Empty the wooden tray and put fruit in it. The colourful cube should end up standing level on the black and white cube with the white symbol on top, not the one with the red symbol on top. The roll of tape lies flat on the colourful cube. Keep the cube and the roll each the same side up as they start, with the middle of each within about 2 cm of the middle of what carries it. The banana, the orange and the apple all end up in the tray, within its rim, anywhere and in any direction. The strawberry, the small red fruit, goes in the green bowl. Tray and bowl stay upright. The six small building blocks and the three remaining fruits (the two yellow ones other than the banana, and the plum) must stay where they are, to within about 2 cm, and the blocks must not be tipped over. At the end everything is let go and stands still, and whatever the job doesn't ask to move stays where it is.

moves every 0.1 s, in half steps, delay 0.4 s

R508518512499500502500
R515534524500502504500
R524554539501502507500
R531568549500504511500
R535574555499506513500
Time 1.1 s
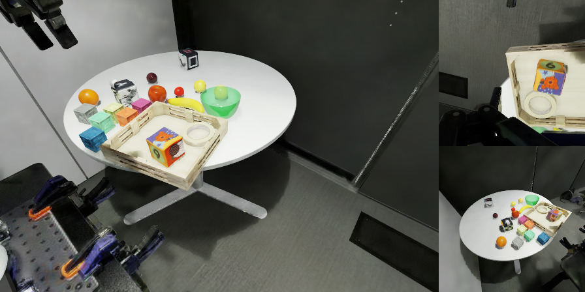C542 R441527337525597501419520555089e354453240

R536576557501508513500
R539572559501508513500
R540568562501508513500
R540566562501508513500
R541568564501508513500
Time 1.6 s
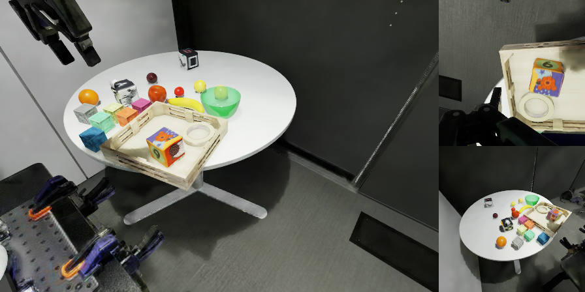C542 R444536343522598500418518554089e360446248

R541570564501510513500
R542570563501510513500
R542572563501508513500
R540572562501508513500
R541574560501508513500
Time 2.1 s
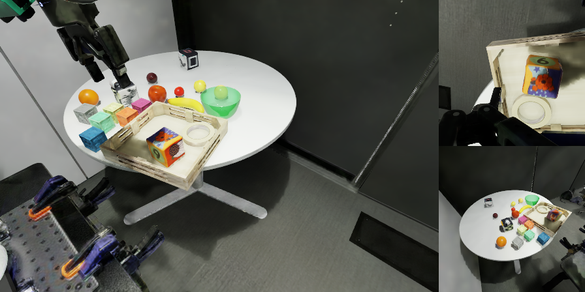C542 R449550351515599500418513556089e373437264

R539576559501508512500
R540578557501508512500
R537578554501508512500
R531558542502506510500
R528552536503506508500
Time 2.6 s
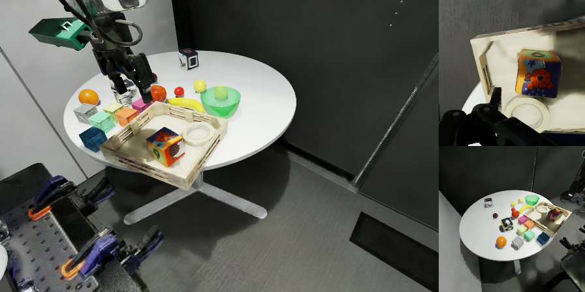C542 R454563360508600499419507558089e388434281

R526546531502504505500
R524540526502504505500
R523534523502504505500
R520530520
R519526517
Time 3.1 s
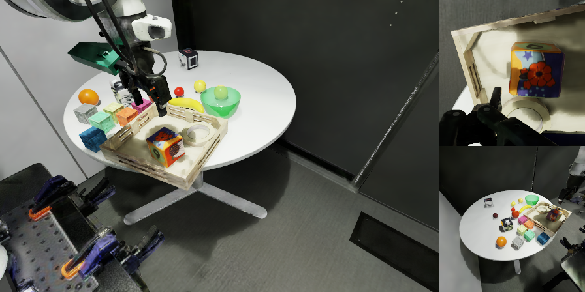C542 R458575367502600499420503560089e401436294

R516522514
R514520513
R515518511
R515518511
R513514510
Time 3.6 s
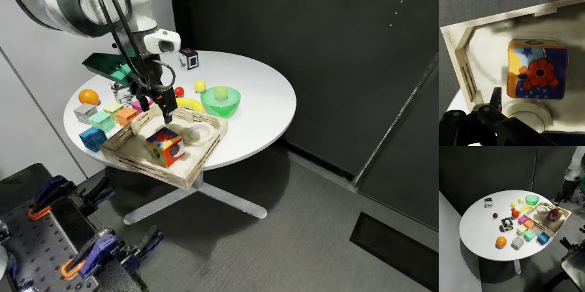C542 R460582369500600499421501561089e406439300

R514508508
R512502508
R512498508
R513498506
R513498506
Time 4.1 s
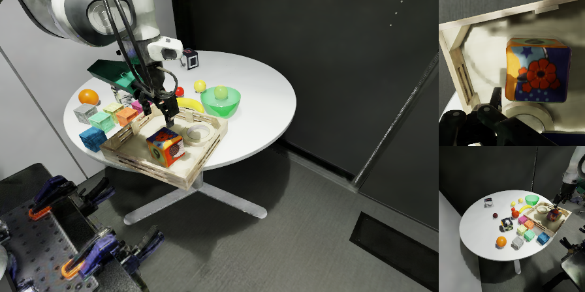C542 R460585370499600499421500561089e409440302

R511498505
R507500503
hold
hold
hold
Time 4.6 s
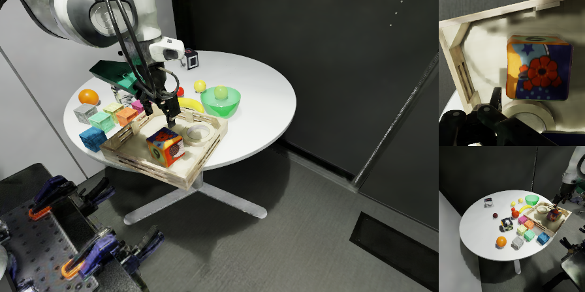C542 R461585371500600499421500562089e409440303

hold
hold
hold
R496518498
R495538498
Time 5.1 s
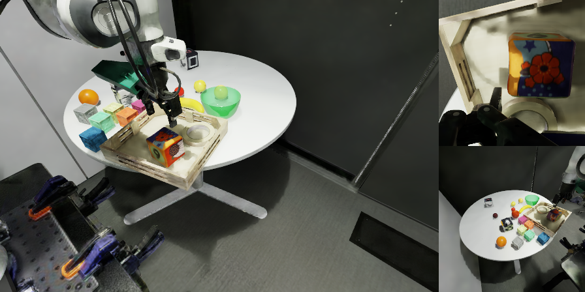C542 R462586371500600500422500562089e410441303

R495560496
R494574495
R496560494
R496556494
R499546497
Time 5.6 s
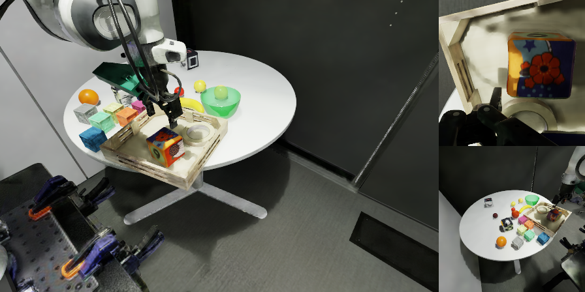C542 R462588371500600500421500562089e411441304

R500540500
R500536500
R502530501
R501526503
R501524503
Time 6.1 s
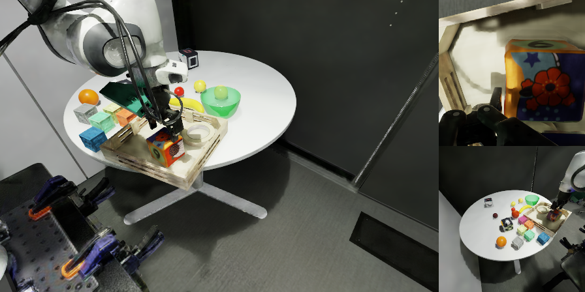C542 R461599370499600501422499562089e416446310

R501522503
R499522502
R499518502
R498512504
R498508504
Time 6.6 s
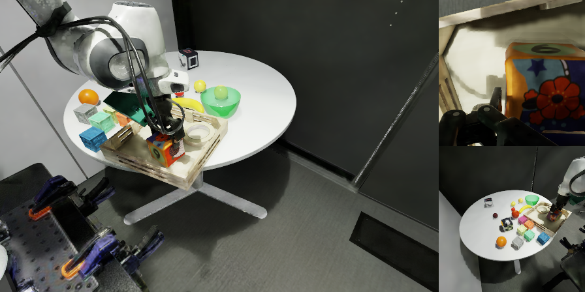C542 R461603370498600501422498562089e419448313

R498502504
hold
hold
hold
R497500501499500497460
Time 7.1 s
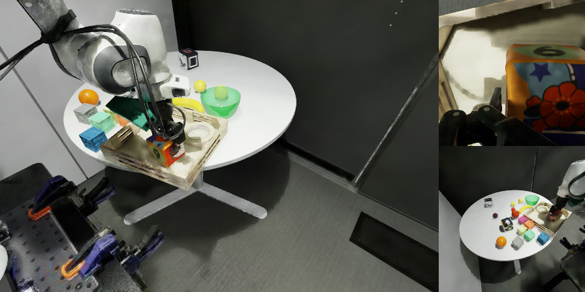C542 R461606370498600501421498562089e421450315

R497500501498502499460
R497500501500502500460
R498500499500502500460
R499500497500500500460
R499500497500500500460
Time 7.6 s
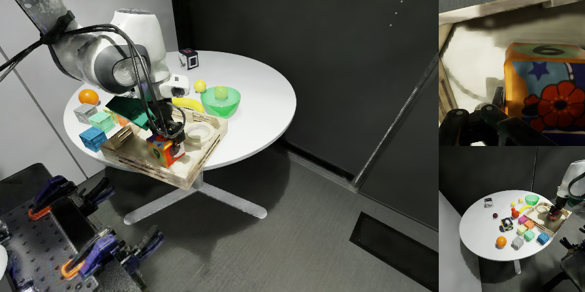C542 R461606371499600500421499561083e421450315

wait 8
R498478499500504500490
R497454501500508500490
R488432512500522500490
R476414524499534502490
R459408539498542504490
R448412549498546504490
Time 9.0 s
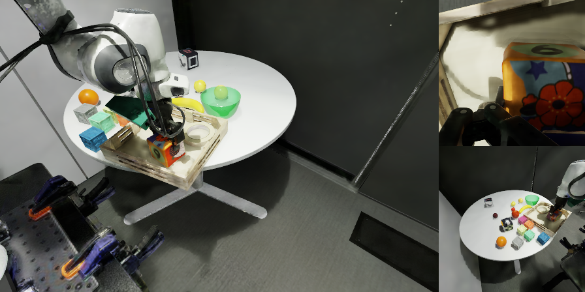C542 R461606371500600500422500562081e420450315

R443422560498546504490
R443432564498548504490
R446440568498548504490
R447446570498548504490
R446450572498548505490
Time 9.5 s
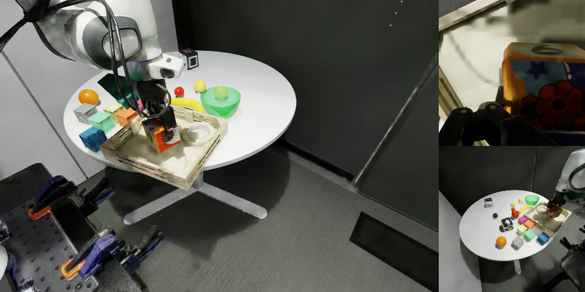C542 R459596376501600501434500575081e414445311

R446452572498550505490
R443454573498550505490
R443456573498548505490
R442460575498548505490
R442462577498548505490
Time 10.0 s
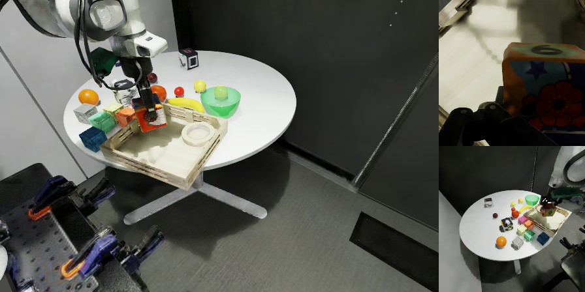C542 R449587388502600501458500591081e408443311

R443466580498550505490
R442470581497550507490
R442472581497548507490
R444474582497548507490
R444474582497548507490
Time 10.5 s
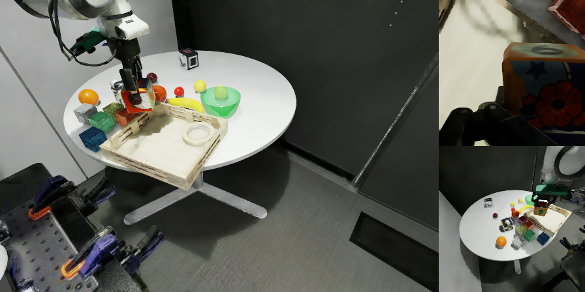C542 R439580402502600502490499600081e404444313

R444474582497548507490
R441474583497548507490
R441474583497548507490
R441474583495548506490
R440476585495548506490
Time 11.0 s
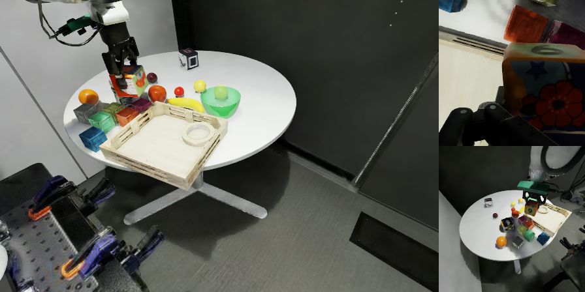C542 R429575416502600502520497598081e401446318

R440478585495548506490
R441480583497548507490
R454486563497536507490
R460490556495530506490
R465492550495524506490
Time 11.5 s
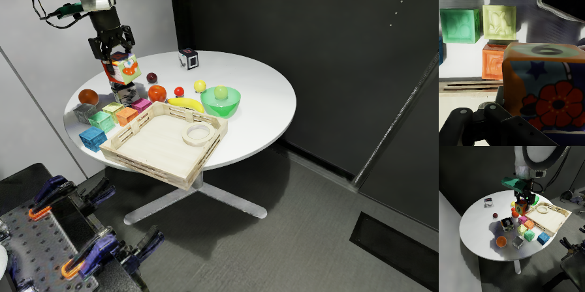C542 R420570429503600502548497588081e399449324

R465492548495522506490
R464494545497518507490
R470496533497514507490
R473500525495508506490
R478502521495504506490
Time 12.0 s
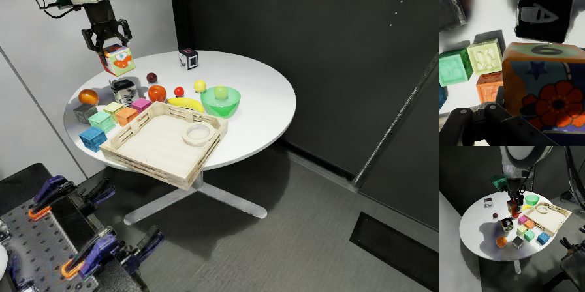C542 R413568440503600502565496576081e397453330

R478504521495502506490
R475504522495502506490
R475504522495502506490
R475504522495502506490
R479502517497502507490
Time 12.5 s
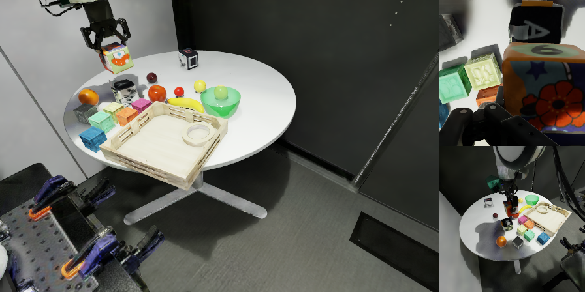C542 R410568444503600502570496571081e396456333

R482500512497502507490
R483496508497500507490
R484494506497500507490
R484494506497500507490
R484494506497500507490
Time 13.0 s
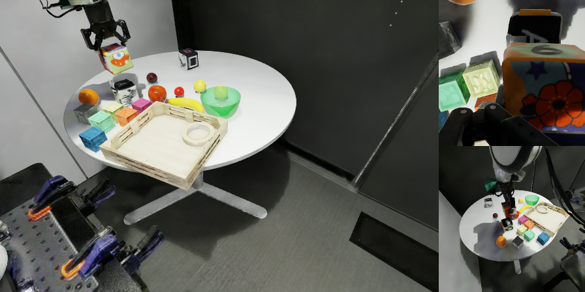C542 R408570447503600502570497571081e396459336

R487496505496500505490
R491498505
R497500503
hold
hold
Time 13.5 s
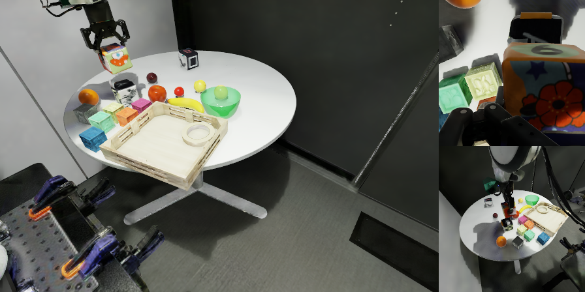C542 R407570447501600501571498570081e396459336

hold
hold
hold
hold
hold
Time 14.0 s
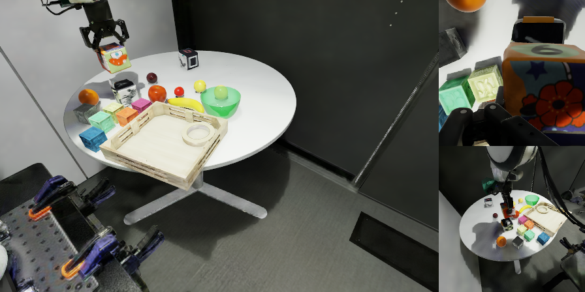C542 R406570448500600500571500571081e396460337

R490508509
R480520520
R478540525502498501490
R479556528
R488552523
R495552522
R500546520504500500490
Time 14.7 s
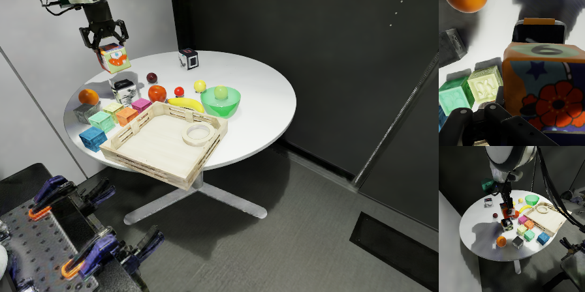C542 R405571449500600500570500571081e395461338

R501540518
R501536518
R502530516
R502526516
R500524515
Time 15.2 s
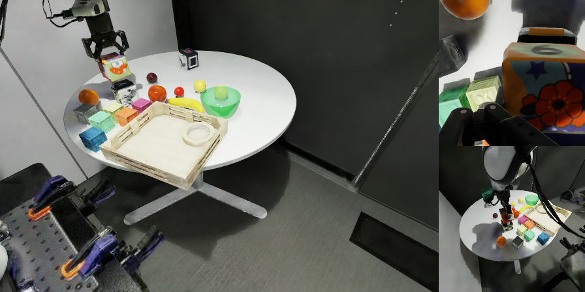C542 R403579450500600498569501572081e395465342

R501524513
R501524513
R501520513
R501514513
R501510513
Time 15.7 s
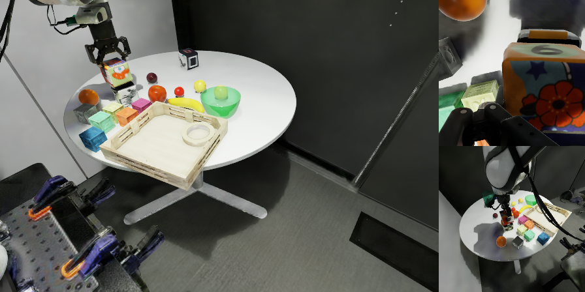C542 R403584450500600498569502572081e395468344

R501506513
R501504513
R500504509
R500504504
R499502502500500500514
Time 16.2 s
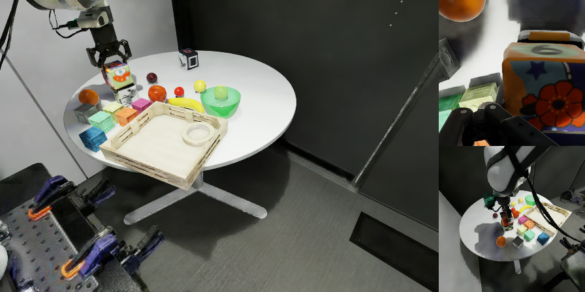C542 R403587451500600498569501572081e395469344

R500502500500500500508
R500500500500500500508
hold
hold
hold
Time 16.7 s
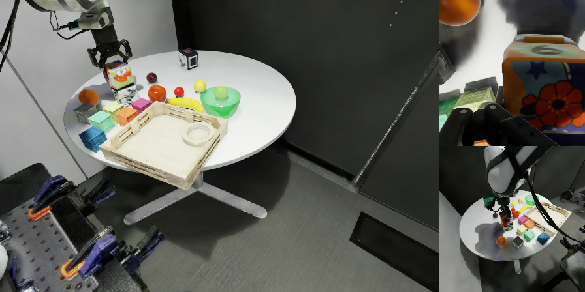C542 R403587452500600500569500572084e395470345

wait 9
R501474498
R501450498
R505424494
R507404484
R527410459
R543424438
R558452419496500500494
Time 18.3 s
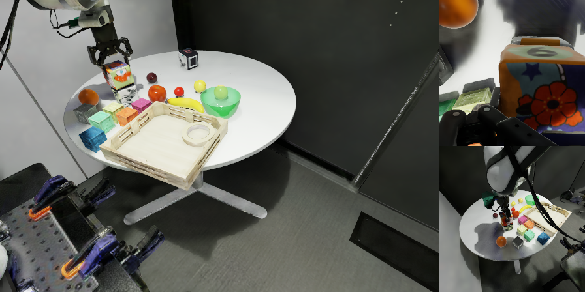C542 R403585454500600502569499572089e395469344

R566474405493500501494
R567490399495500502491
R566498400496500500495
R563502403499500502490
R562504405
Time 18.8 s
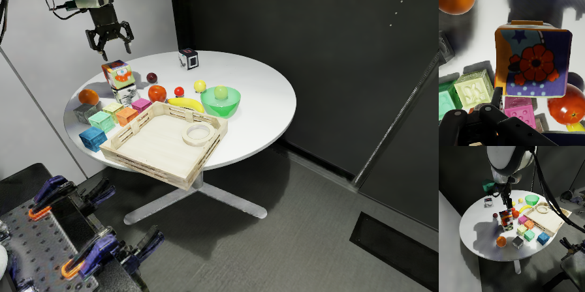C542 R409573452500600503570498572087e397463339

R561506407502500501492
R560508409501502503495
R558510410501502503491
R558510410501502503495
R557510411503502503492
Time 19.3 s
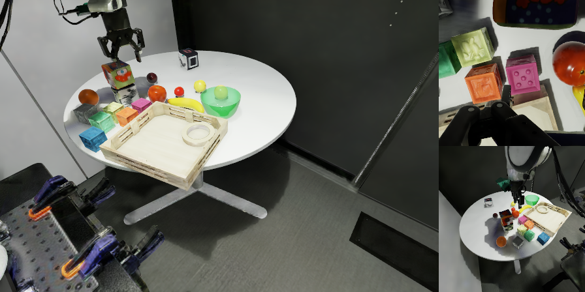C542 R424574437501600500570500572072e401456332

R556510413503502503495
R556508413503502503486
R556508413503502503491
R557508416503502503492
R557510416
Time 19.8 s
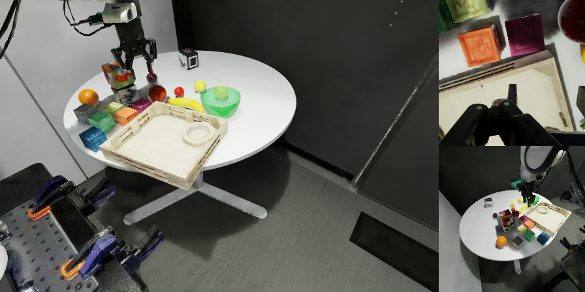C542 R437578424501600499570500571060e404453327

R557510416
R556512418
R554512417
R554512419
R554514419
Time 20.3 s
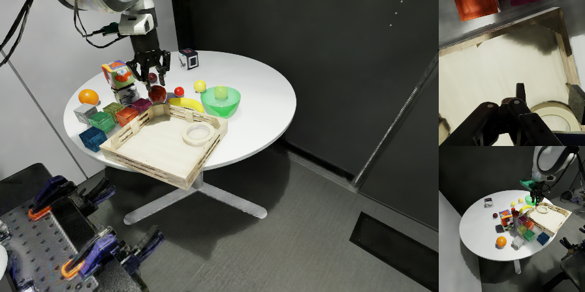C542 R451581412501600499571500571049e408450323

R552516422
R535508441
R529510449504504502500
R522510455
R521512459
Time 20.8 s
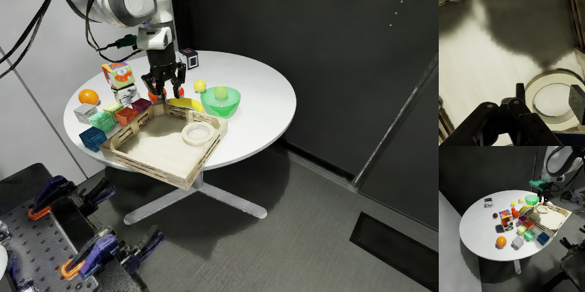C542 R463586399501600499571500571049e412450321

R520512461
R517516466
R512518473
R508518477
R506518481
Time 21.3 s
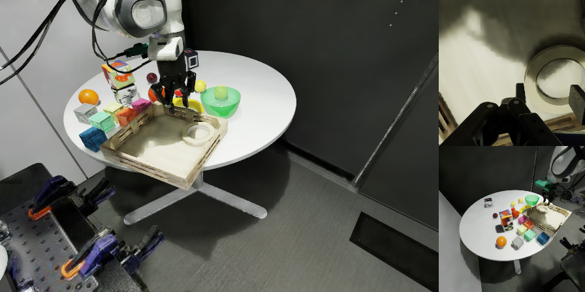C542 R470589391501600499571500570049e414450319

R506518481
R508518482
R506516481
R505510485
R502506486
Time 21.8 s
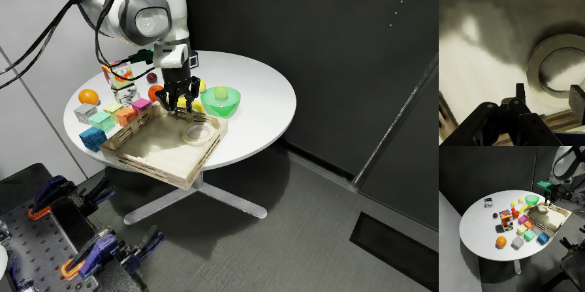C542 R473591388500600500571500570049e416450319

R499502488
R498500490
R498500490
R498500490
R499500488
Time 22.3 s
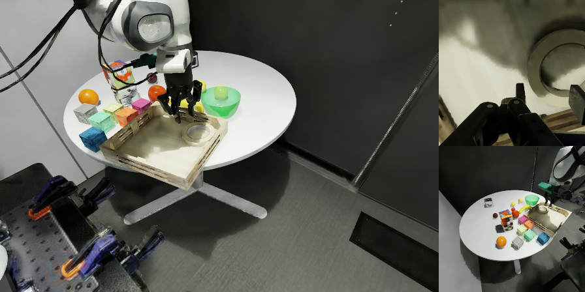C542 R474594387500600499571500570049e417451320

R498500490
R496498494
R496496498
R495494502
R497492503
R497494501
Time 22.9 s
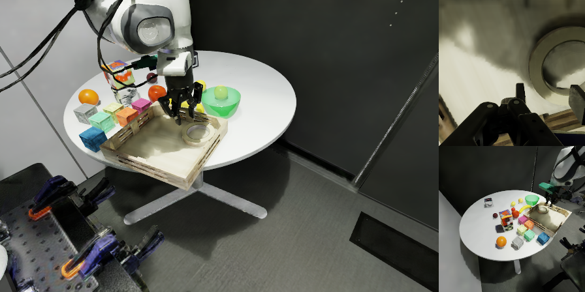C542 R475595386500600500572500569049e417451320

R498496499
hold
hold
hold
hold
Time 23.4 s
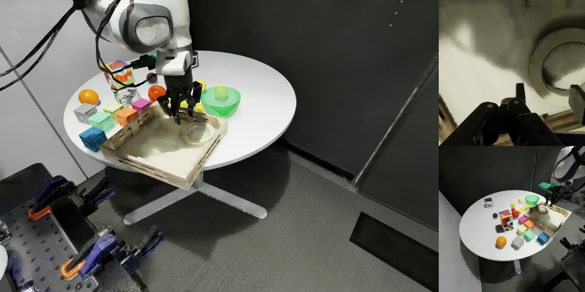C542 R474594386500600501572499570049e417451320

hold
R498518499
R498538499
R497560501
R500576504
R501568507
R502568510
R505560513
R506554516
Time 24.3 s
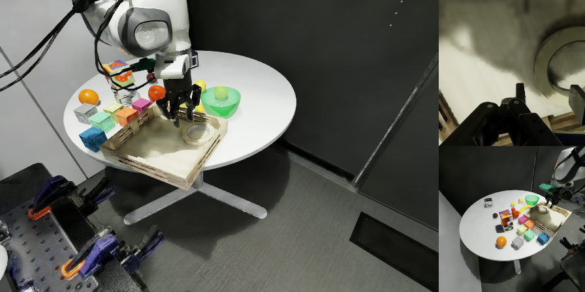C542 R473596385500600500572500569049e417451320

R507550518
R507544518
R509540519
R509538519
R509536519
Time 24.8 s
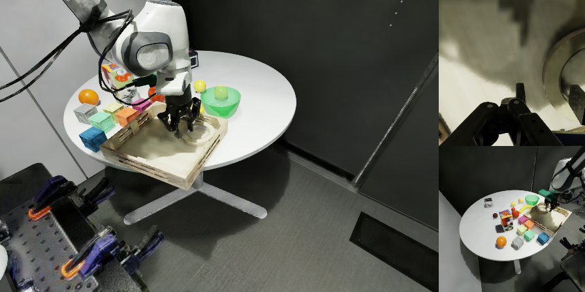C542 R472606383500600499573500569049e419456325

R509536519
R509534519
R509528519
R509524519
R508520517
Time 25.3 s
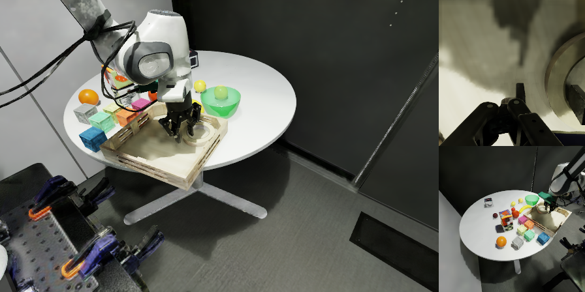C542 R472610383500600499573500569049e421459327

R508516517
R508516517
R508516517
R507516514502498501460
R507512510502498501460
